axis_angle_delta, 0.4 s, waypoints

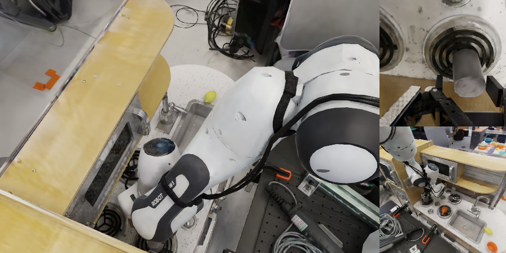R 557 166 82, -5 34 -94, -98 -19 -2, 59. Camera 377 313 1044, 21 -45 -87, -91 -42 0

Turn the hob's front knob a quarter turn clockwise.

position: -3.9 -6.8 3.1; rotation: -0.60 -0.33 0.73 8.1; gripper: 6.0
